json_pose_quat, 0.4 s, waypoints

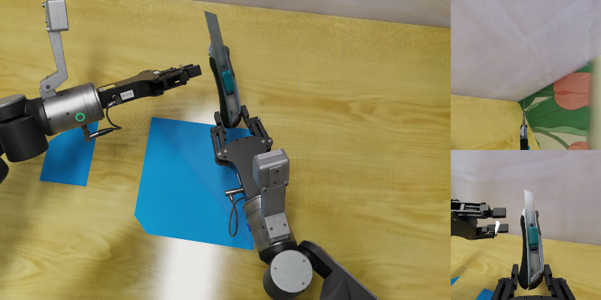R 433 49 125, 90 42 -14, 40 -91 -15, 35. L 482 122 176, 47 -88 -12, -43 -34 84, 35. Camera 163 26 981, 25 3 -97, 12 -99 0
{"right": {"position": [0.433, 0.049, 0.125], "rotation": [0.190, -0.748, -0.106, -0.628], "gripper": 0.035}, "left": {"position": [0.482, 0.122, 0.176], "rotation": [0.573, 0.746, -0.028, 0.337], "gripper": 0.035}}

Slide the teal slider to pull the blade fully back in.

{"right": {"position": [0.433, 0.050, 0.126], "rotation": [0.191, -0.747, -0.106, -0.628], "gripper": 0.000}, "left": {"position": [0.500, 0.093, 0.170], "rotation": [0.573, 0.747, -0.028, 0.337], "gripper": 0.030}}
